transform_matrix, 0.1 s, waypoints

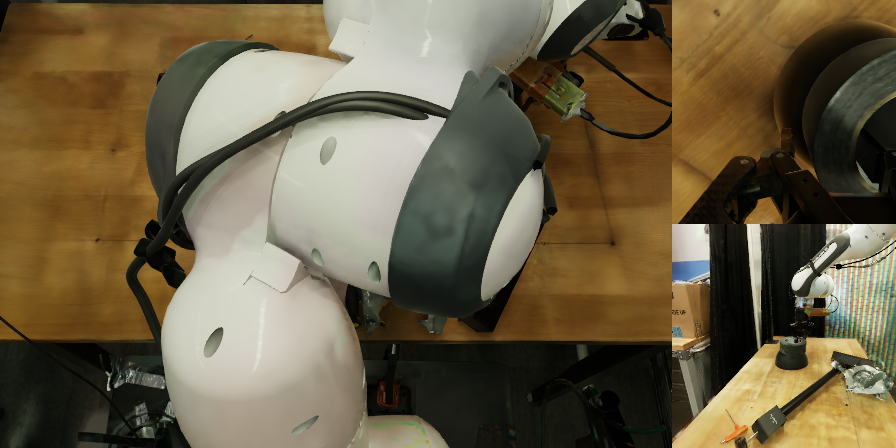R 554 -239 95, 7 6 -100, 60 80 9, 45. Camera 3 -22 817, 41 3 -91, 7 -100 0
matrix: -0.799 0.596 0.075 0.554 0.600 0.798 0.059 -0.239 -0.025 0.092 -0.995 0.095; gripper: 0.045

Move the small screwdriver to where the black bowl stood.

matrix: -0.798 0.599 0.064 0.552 0.602 0.798 0.040 -0.237 -0.027 0.071 -0.997 0.137; gripper: 0.046
